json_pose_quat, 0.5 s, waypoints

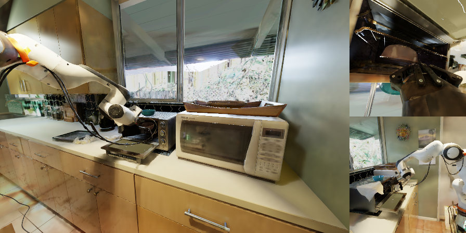R 735 103 195, 80 41 -43, -52 84 -17, 6. Camera 127 -543 411, 86 48 -18, 49 -87 0
{"arm": {"position": [0.735, 0.103, 0.195], "rotation": [0.527, -0.276, 0.800, 0.076], "gripper": 0.006}}

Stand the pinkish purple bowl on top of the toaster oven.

{"arm": {"position": [0.646, 0.065, 0.226], "rotation": [0.521, -0.297, 0.795, 0.091], "gripper": 0.000}}
